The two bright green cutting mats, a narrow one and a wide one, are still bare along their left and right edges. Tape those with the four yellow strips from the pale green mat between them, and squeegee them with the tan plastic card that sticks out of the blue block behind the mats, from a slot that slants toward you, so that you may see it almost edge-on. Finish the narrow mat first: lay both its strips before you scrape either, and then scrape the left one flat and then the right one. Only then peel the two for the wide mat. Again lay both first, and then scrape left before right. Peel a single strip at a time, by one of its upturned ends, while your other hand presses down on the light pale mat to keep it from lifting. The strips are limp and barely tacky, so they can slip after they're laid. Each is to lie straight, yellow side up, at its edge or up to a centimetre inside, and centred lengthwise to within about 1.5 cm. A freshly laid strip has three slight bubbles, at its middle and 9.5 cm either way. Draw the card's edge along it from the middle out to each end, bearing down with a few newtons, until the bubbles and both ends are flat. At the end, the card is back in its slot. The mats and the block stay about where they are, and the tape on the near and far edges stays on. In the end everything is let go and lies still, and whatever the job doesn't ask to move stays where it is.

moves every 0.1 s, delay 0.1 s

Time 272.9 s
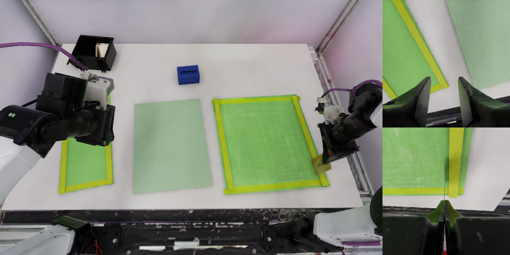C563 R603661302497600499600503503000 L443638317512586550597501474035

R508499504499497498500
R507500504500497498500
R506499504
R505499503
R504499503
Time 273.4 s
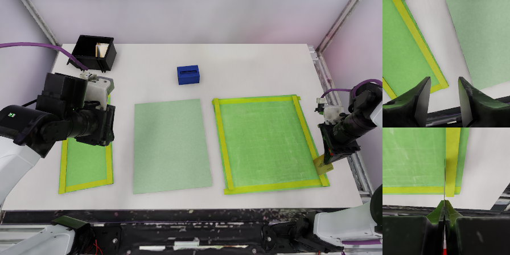C563 R604661302498600497600502505001 L443638317512586550597501474035

R502499503
R500499503
R500499502
hold
R494489501
R488478500
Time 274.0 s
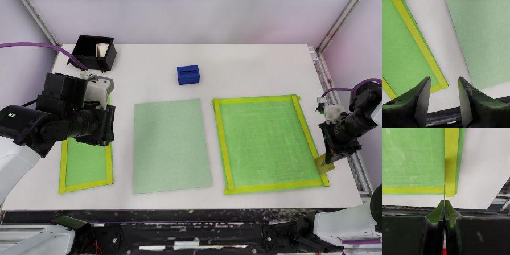C563 R605660303499600498600501506001 L443638317512586550597501474035

R477476508503495498500
R465478513505490496500
R463484513505489496500
R463487515506489496500
R466490518506490495500
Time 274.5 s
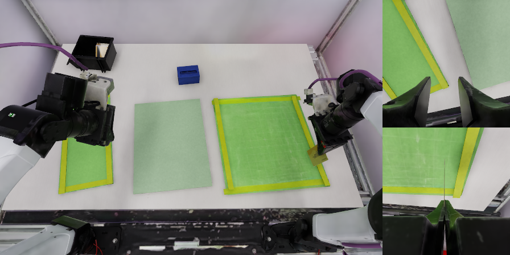C563 R597655308502600503598497518001 L443638317512586550597501474035

R468491520507490494500
R465490525509488494500
R465490528510488494500
R468491528510490494500
R466492529510489494500
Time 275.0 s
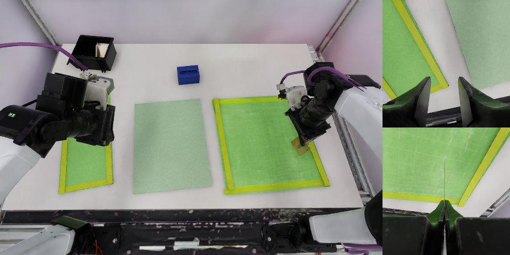C563 R584652316507599510592489537001 L443638317512586550597501474035

R466495529509489494500
R468497528508489494500
R466496529509489494500
R466495531510488494500
R467495529509489494500
